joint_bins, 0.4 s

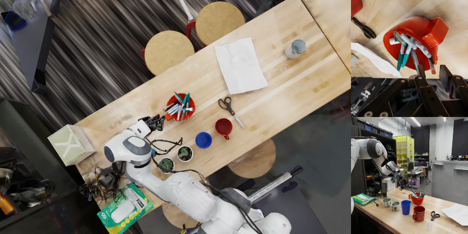R joints 21 35 0 -86 -46 102 80, 674 78 147, 8 -71 -69, 68 55 -48, 28. Camera 544 82 1439, 7 -5 -100, -55 -83 0

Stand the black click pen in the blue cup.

127 129 127 125 126 133 129 80
